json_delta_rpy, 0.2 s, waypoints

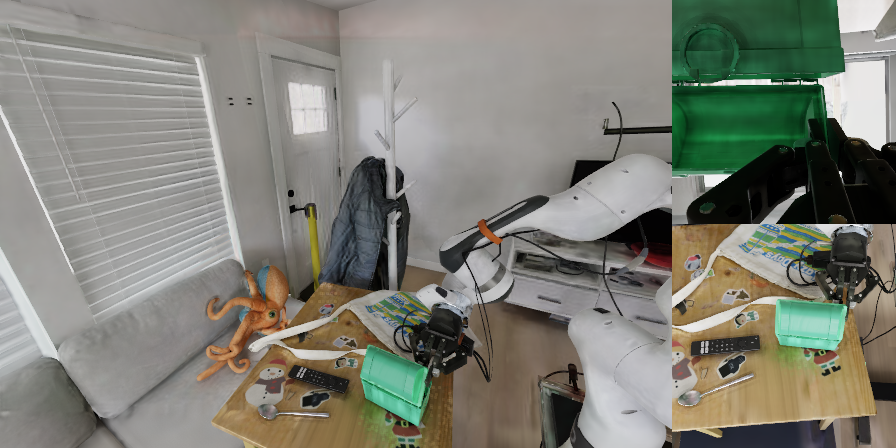R 346 152 108, 8 96 -25, -100 9 4, 9. Camera 262 590 615, 50 -79 -35, -86 -51 -6

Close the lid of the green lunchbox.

{"arm": {"position": {"x": 6.9, "y": -3.1, "z": 0.9}, "rotation": {"roll": -0.7, "pitch": -2.0, "yaw": 1.9}, "grip": 0.00}}
